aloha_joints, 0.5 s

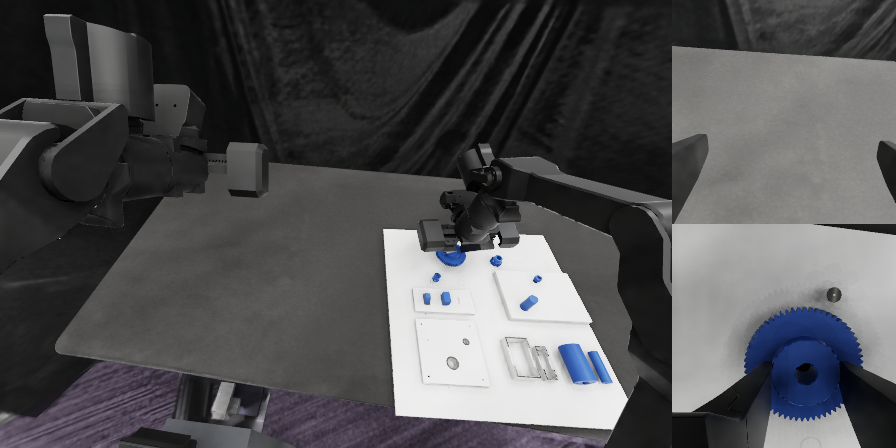R joints 10 118 90 -52 0 1, 422 -175 44, 17 3 -98, 16 -99 -1, 29. L joints -2 69 74 -43 0 -1, 352 241 290, 79 -2 -62, -1 -100 2, 86. Camera 43 40 553, 64 7 -77, 10 -99 0
[-0.029, 1.202, 1.291, -0.757, 0.000, -0.025, 1.00, 0.173, 2.057, 1.564, -0.900, -0.003, 0.011, 0.33]

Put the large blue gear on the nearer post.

[-0.029, 1.202, 1.291, -0.757, 0.000, -0.025, 1.00, 0.174, 2.070, 1.547, -0.873, -0.001, 0.015, 0.00]
